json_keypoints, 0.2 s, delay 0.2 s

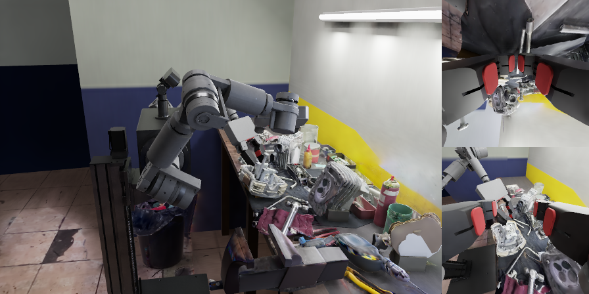R 521 -12 306, 21 86 -47, 97 -24 0, 106. L 537 177 32, 41 -48 -78, 77 64 1, 20. Base. Head 0 45. Camera 103 -1324 724, 14 93 -34, 99 -15 0
{"right": {"points": [495.6, -115.0, 362.8, 459.5, 2.7, 306.0, 582.0, -27.2, 306.4]}, "left": {"points": [487.6, 234.5, 125.1, 552.2, 189.5, 32.3, 521.3, 163.9, 31.9]}, "base": [0.0, 0.0, 0.000], "head": [0.000, 0.785]}

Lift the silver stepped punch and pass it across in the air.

{"right": {"points": [495.5, -115.0, 362.9, 459.6, 2.6, 306.1, 581.9, -27.1, 306.5]}, "left": {"points": [486.3, 233.3, 121.7, 554.4, 190.9, 29.1, 516.6, 159.6, 28.7]}, "head": [0.000, 0.786]}
